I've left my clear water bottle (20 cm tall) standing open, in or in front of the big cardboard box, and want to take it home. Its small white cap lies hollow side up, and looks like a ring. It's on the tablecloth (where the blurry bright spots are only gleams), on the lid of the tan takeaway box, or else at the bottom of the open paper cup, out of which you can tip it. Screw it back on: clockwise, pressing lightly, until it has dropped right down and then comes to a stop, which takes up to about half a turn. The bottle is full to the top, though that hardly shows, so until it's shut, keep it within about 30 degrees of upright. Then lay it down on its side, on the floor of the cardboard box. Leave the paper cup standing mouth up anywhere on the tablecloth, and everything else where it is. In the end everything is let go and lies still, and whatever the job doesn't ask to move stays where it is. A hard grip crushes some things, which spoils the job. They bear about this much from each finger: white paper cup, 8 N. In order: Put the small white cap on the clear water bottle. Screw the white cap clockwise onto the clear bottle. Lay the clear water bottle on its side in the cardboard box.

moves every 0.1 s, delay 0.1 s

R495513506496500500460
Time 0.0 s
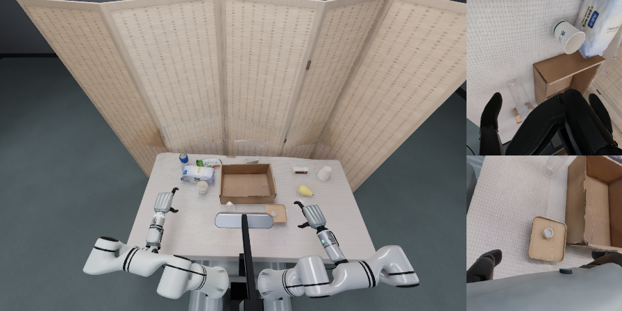C552 R582745345445579526490462592101e627674274 L419748368557572539497454589103e390677288

R490525513493501501460
R487530515491500501467
R493518509495500501485
R493518510495500500495
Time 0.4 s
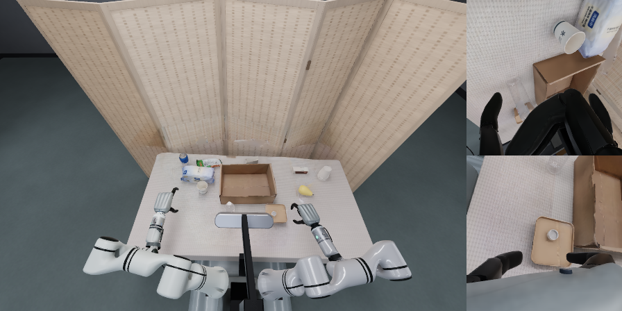C552 R578754349444581519491471595048e626678279 L419748368557572539497454589103e390677288

R490526514492501500500
R487530516491501501500
R493518510495500501500
R493518510495500501500
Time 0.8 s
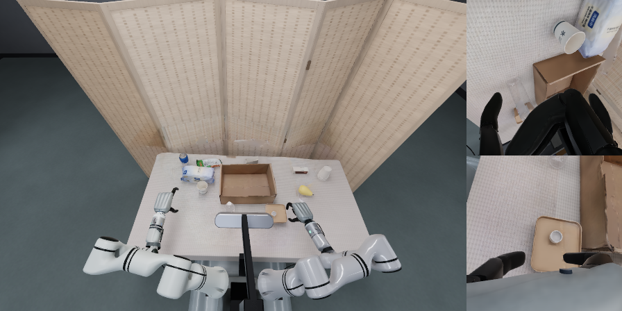C552 R574764354444582512492480598044e625684285 L419748368557572539497454589103e390677288

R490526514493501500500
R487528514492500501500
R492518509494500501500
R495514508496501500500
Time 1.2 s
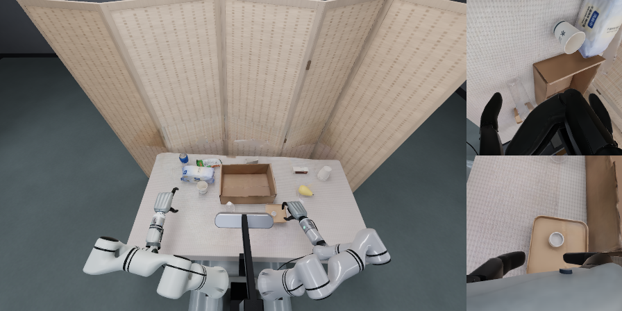C552 R571773358443582505493490599044e623688292 L419748368557572539497454589103e390677288

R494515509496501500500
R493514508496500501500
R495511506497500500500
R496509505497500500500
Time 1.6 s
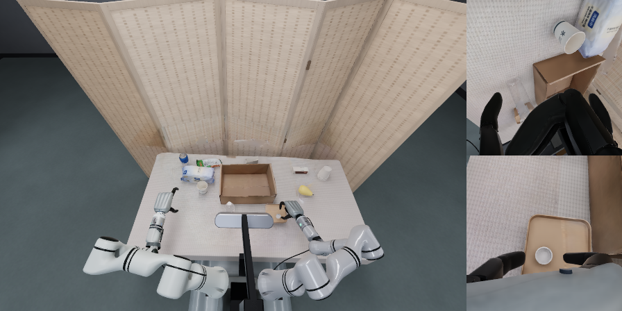C552 R569779361443582501494495600044e621691295 L419748368557572539497454589103e390677288

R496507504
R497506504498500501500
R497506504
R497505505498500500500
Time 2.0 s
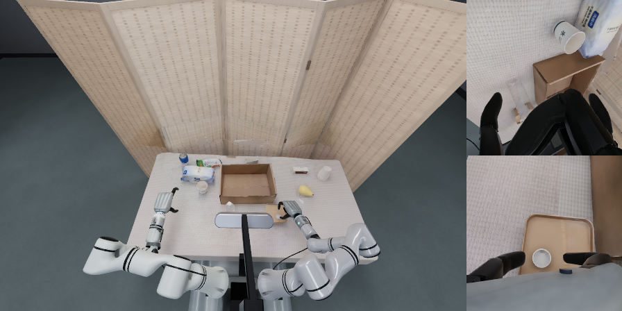C552 R568782363443582498494498600044e620692298 L419748368557572539497454589103e390677288

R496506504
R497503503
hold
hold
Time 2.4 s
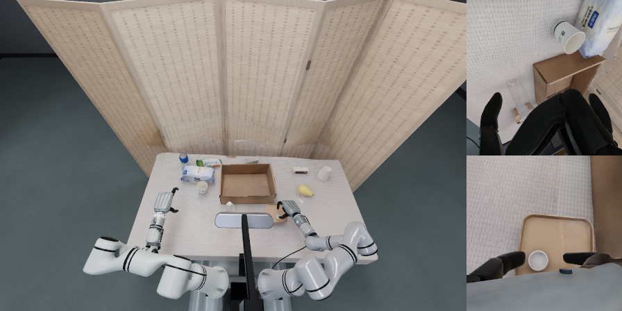C552 R567784364443582496494500600044e619693300 L419748368557572539497454589103e390677288

hold
R500500499500500492500 L509500501494502497460
R500501497501500485500 L519500503489505494460
R498502496501501485500 L523498504487506493466
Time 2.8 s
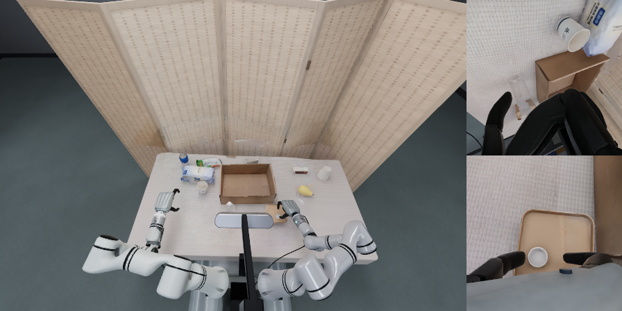C552 R567784364451587497493500600044e618693301 L422748368561572534497460591072e390674289

R500504496501501484500 L522498504487506493485
R499506496501501485500 L521498504487506493500
R498508496501501486500 L521499504487506494500
R499512497500501489500 L521499504486506494500
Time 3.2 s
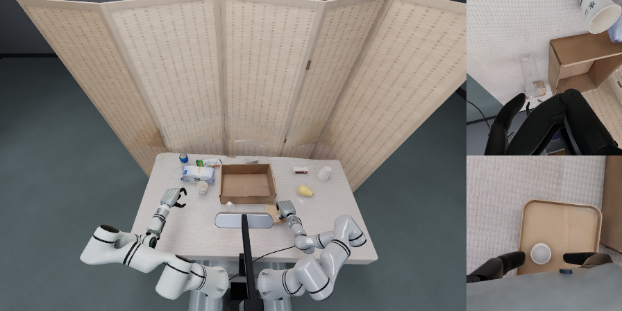C552 R567786362473596499493499600044e613696308 L432748369572568515501478598046e395662293

R499513498500501493500 L521498504486506494500
R502513499500501496500 L521498504487506495500
R501513500 L521499504488507494500
R501508501500500499460 L521500504488507494500
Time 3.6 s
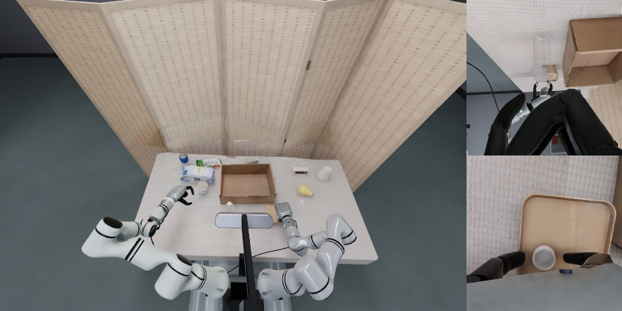C552 R566791362482598499493500600044e608702311 L440748370579562498506496600046e399655296

R500503499500500499460 L520500504488507495500
R501500499500500499480 L521500504487507495500
R501500499500500500480 L520501504488508496500
R500500499500500500480 L520503503488508496500
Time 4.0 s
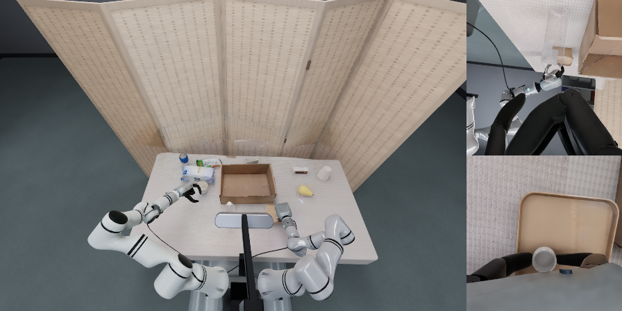C552 R566793362483599499494500600025e608703311 L450746372586547479515516597046e403654302

L520503503488508496500
R498485501501500503490 L520502502489508495500
R496471502503500505490 L519502502490508495500
R497472504504500504490 L514502501493506497500
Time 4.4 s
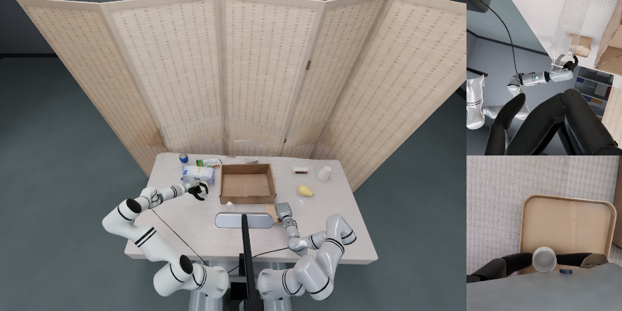C552 R566791361481598499493500600025e608702311 L458746373587535466524530592046e410654311

R493477505506499508490 L516502501492506496500
R489476507508499513490 L519501502488506494500
R487476508510498515490 L523502501487508493500
R486477509511498516490 L523501502488508493500
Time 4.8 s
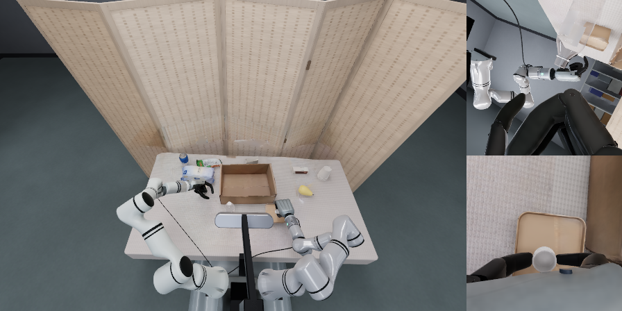C552 R562778364466594509493488599025e613698307 L466746375587520454535543584046e417660321

R487479510511498515490 L524502501488506493500
R485479510511498515490 L526502502487505493500
R486480509511498515490 L531502502488502494500
R488480509510499515490 L535502503489499494500
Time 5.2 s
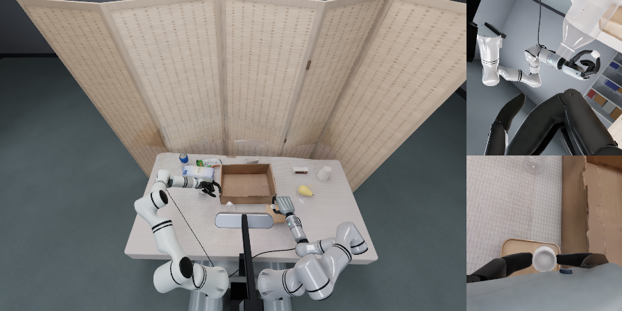C552 R556770368445581521496472596025e615702302 L476746376585501447544553572046e424671330

R492487506507499509490 L526500502492499496500
R492487506507499508490 L525501502493498496500
R491485507508499512490 L531500504491495495500
R492486507508500510490 L530500503492496496500
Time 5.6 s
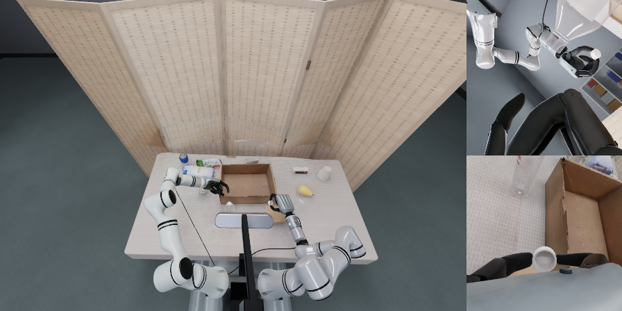C552 R552763371432567528500461592025e615707300 L488746378587488451545559567046e430676333

R492486506508500510490 L530500504493496496500
R489484507508499512490 L533500505491495495500
R492486506507499510490 L531500504492496496500
R491486506508499510490 L531500504492496496500
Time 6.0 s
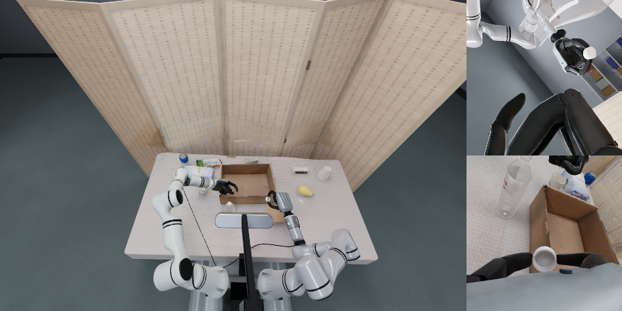C552 R548758373422552534506452588025e612713299 L501746379589477460545564562046e436679336

R490484508509499512490 L534499505491495495500
R491486507507499510490 L530500503492496496500
R491485507508500510490 L530500504492496496500
R490484506508499511490 L531500505492495495500
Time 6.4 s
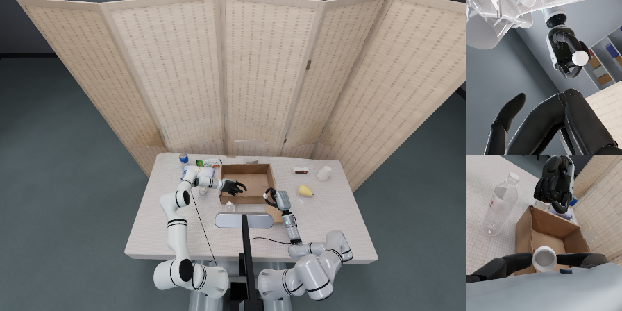C552 R544753375415538537512446583025e609718299 L512745381589468468545569557046e442682337

R491486505507499510490 L530500502493496495500
R496491504505500505490 L518500501496498498500
R496493503504500504490 L514499502497498498500
R495492504504500506490 L514500503496498498500
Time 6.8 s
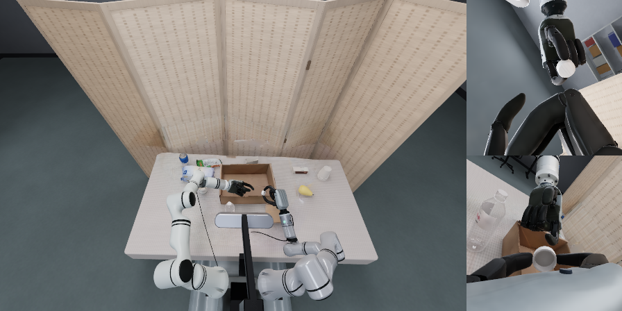C552 R541748378411522539519440578025e603724300 L523745382589460478546572553046e447685338

R495493503504500505490 L515500501496498498500
R496494503503500504490 L513500501497499498500
R497494502502499503490 L510500501497498498500
R497495502502499503490 L509500500
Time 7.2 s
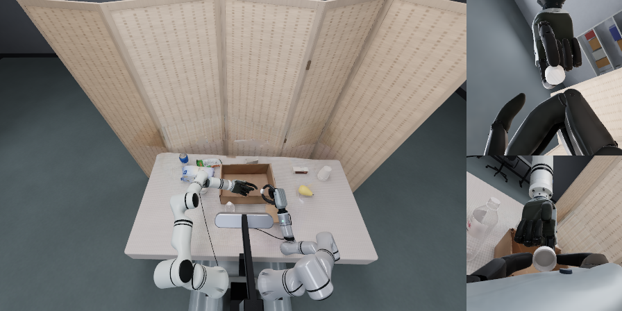C552 R539745379409515539522438575025e600727300 L528745383588457483546573550046e450688338

R498496502502500503490 L508500501498499499500
R497496502502500503490 L508499502
R498495502503500503490 L508500500498499499500
R499496501 L506500500
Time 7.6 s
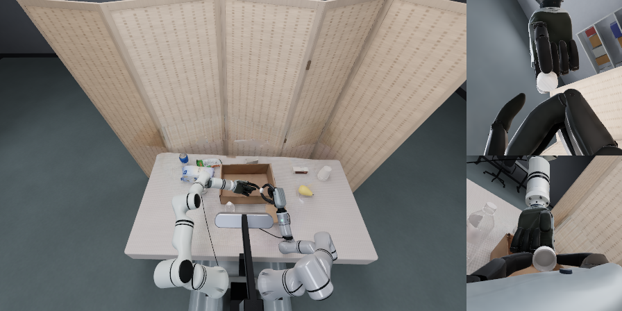C552 R538744379408510539525437574025e598728301 L531745384588455485546574549046e451689338

R499498500 L503500500
hold
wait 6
L506499495
L513498491
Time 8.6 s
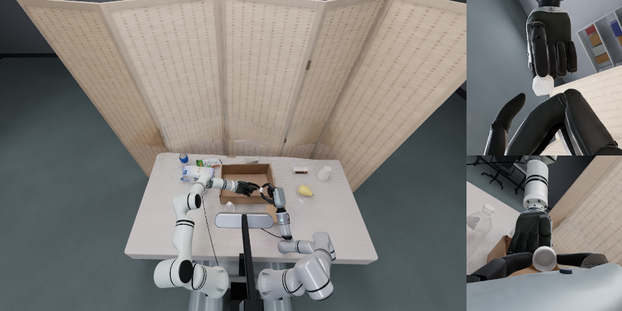C552 R538743380408508539525437573025e597728301 L532745383588455486546574549046e452688338

L514496491
L511496494
L505498498500500500460
L501499500500500500460
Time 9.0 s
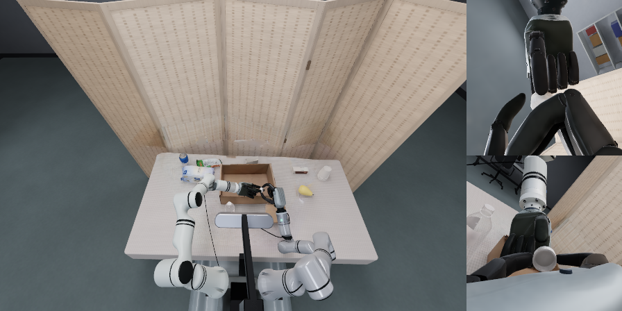C552 R538743380408508539525437573025e597728301 L537745380588454486546574548046e454685338

L499500501500500500479
L499500501500500500479
L499500501500500500479
L498500501
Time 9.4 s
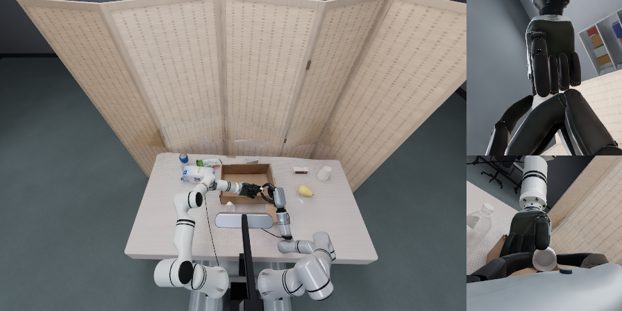C552 R538743380408509539525436573025e597728301 L538744380588454485547574548026e454685338

L498500501
R500500500500500500530 L499501501
R500500500500500500530
R500500500500500500519
R501500500499500500506
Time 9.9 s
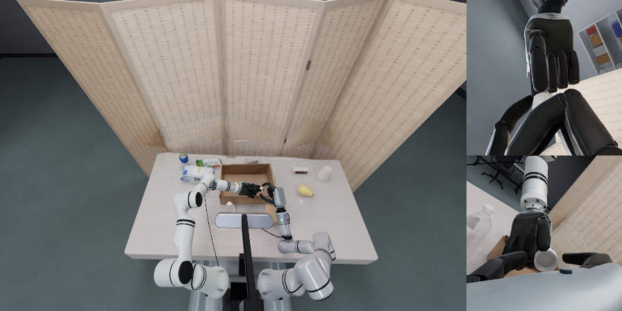C552 R538743380408508539525436573041e597728301 L537744381588454486547574548026e454685338

hold
R501501501
R501502501
hold
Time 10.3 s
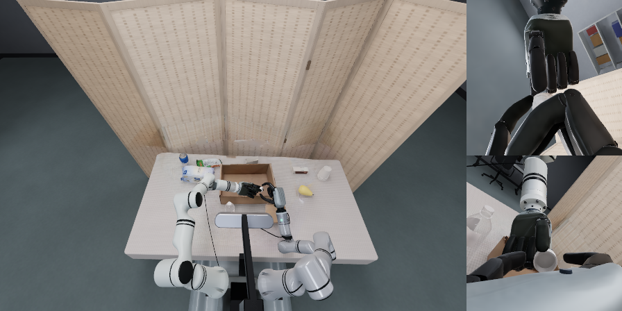C552 R538743380408508539525437573044e598728301 L537744380588454486547574548026e454685338

hold
R507498496
R515496491
R517496490 L496501499507503504490
R515497490 L491501498513506509490
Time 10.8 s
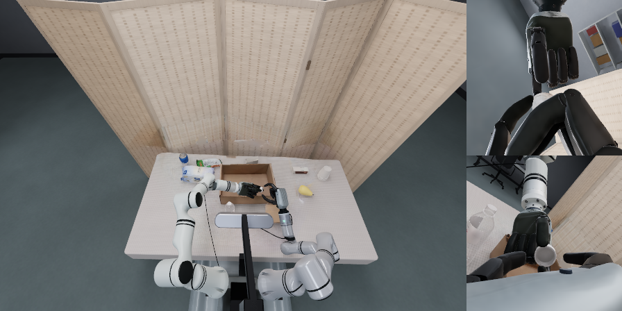C552 R542743378408509539525437574044e601727299 L537744380588455484547574549026e454684338

R507500492497501501537 L488500500515506511490
R501503494494501501537 L488500501516506510490
R493507495492500502518 L489501500515507510490
R491509497491501501505 L489500500515507511490
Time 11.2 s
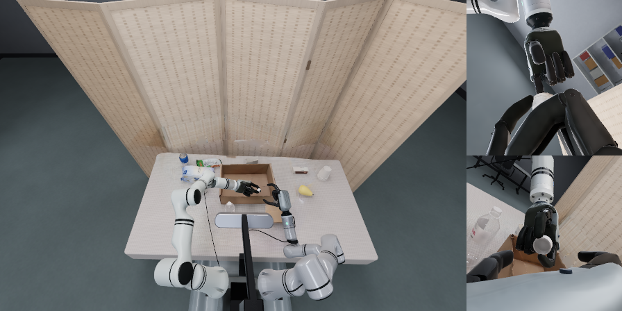C552 R544743375409510539526441577076e604725297 L533745379591473467542568560026e454676337

R488510497490501502500 L489500499515507511490
R488511497490502502500 L489500499515506510490
R487511498490502502500 L489501499516506510490
R486510498490501503500 L489500499515506510490
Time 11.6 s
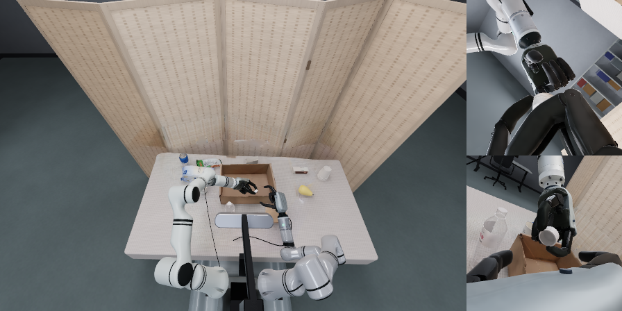C552 R540747374409514540528451583077e604725296 L529746378589493455539561569026e454668335

R487510498490501503500 L490499499515507510490
R486510498490502502500 L490499499515507510490
R486509498490501502500 L491499499515506510490
R485509497491500503500 L490499499515506510490
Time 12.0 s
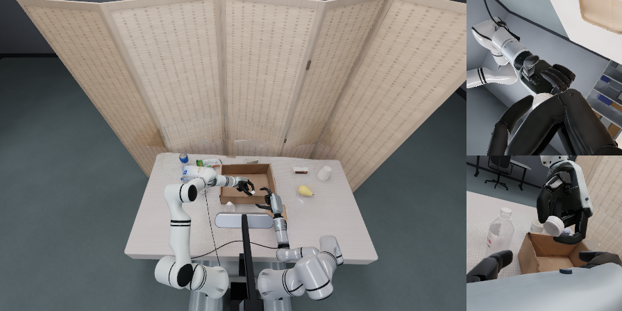C552 R534753372410518539532466589077e603727296 L524747377582520447539549578026e453659332

R485510497492498501500 L490499499515507510490
R482510497492496500500 L490499499515507510490
R482510498493495500500 L491499499515506510490
R482511498494493500500 L490499499515506509490
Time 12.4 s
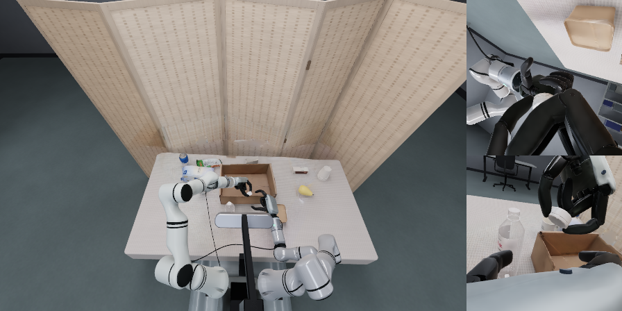C552 R528757371409522535530476592077e601727298 L520748376572542445541538583026e450654330

R482511498495492499500 L489500499515506509490
R482511498495492498500 L489500499515506510490
R481512498495492499500 L488499498516506510490
R481512498495492499500 L486499498516506510490
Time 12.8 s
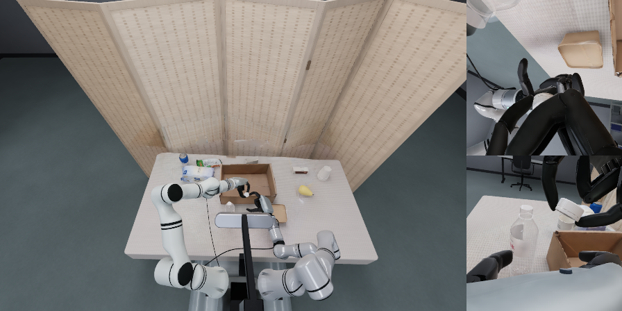C552 R520762370406526521518485597077e601725302 L515749375557566451545524586026e441653328

R482512497495492498500 L477499496516504510490
R482511498495491499500 L470498494516502510490
R484510499495492499500 L467499494514500508490
R488507499496494498500 L472499495511499506490
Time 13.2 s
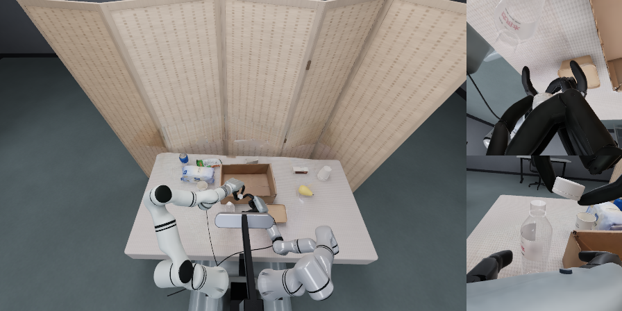C552 R512768368404529508506493600077e599722306 L505749373544582465548512587026e433655327

R490505499497496499500 L476500495509499505490
R492504500498497500500 L482499496507499503490
R493504500499497500500 L486501498505499502490
R493503500499497500500 L488502499504499502490e487513500
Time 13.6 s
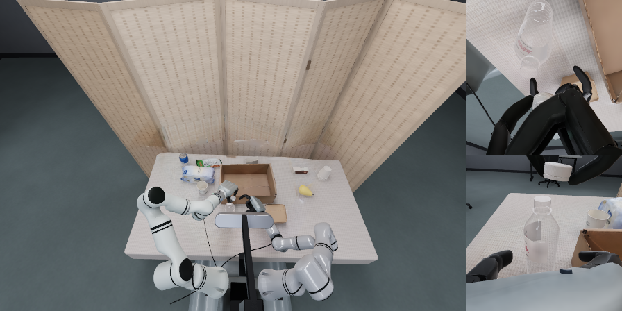C552 R509770368405530501500497600077e598720308 L496750371539588475546505589026e427657326

R493503499498497500500 L491503498503499501490e486515501
R494502500 L494503497502499500490
R495501501499498500500 L494502498502500501490
R495501501 L494502498502500501490
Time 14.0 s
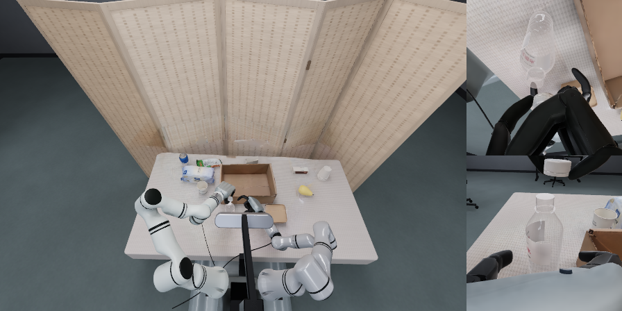C552 R506772367405530497496499600078e597720310 L492751370538590479545502589026e423662326

R495502500499498499500 L493503498502499502490e490514500
R496502500 L493503498502499501490e489516500
R497500500 L498501499
hold
